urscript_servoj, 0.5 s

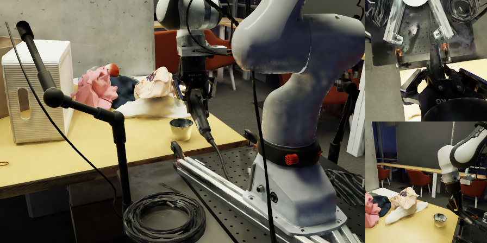R joints -14 7 20 -141 2 126 9, 372 56 136, -37 3 -93, 8 100 1, 49. Camera -582 444 515, 87 -31 -38, -34 -94 0
servoj([-0.2396, 0.1137, 0.3441, -2.4625, 0.0426, 2.1908, 0.1545])
rq_move(114)

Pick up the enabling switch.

servoj([-0.3202, 0.2380, 0.2310, -2.4310, -0.0781, 2.3502, 0.0560])
rq_move(226)
